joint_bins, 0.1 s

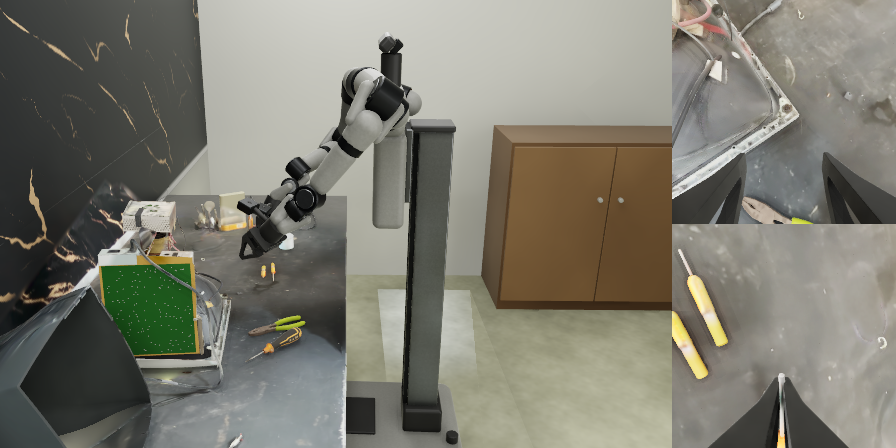R joints -18 38 -61 -121 -15 59 -20, 437 -13 100, 42 28 -86, 90 -23 37, 2. L joints -42 97 -79 -109 61 -10 -12, 392 362 203, 64 -32 -70, -45 -89 0, 49. Torso joints 705. Base. Camera 89 1887 842, 5 -94 -34, -100 -5 0

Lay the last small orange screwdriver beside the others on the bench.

120 118 120 137 123 136 123 0 128 128 128 128 128 128 128 141 128 128 128 128
